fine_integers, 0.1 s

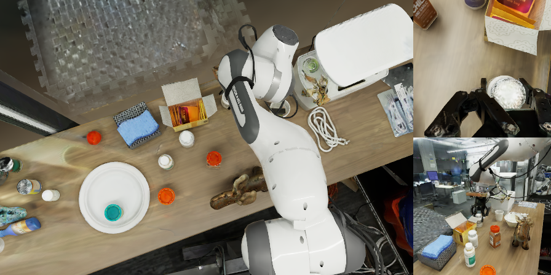R 697 26 46, -16 38 -91, 94 35 -2, 47. Camera 421 141 1138, 15 -3 -99, -17 -99 0
69738,2553,4574,-15815,-22680,-3221,4701

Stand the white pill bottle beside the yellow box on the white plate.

69940,2526,5020,-15824,-22774,-3287,736
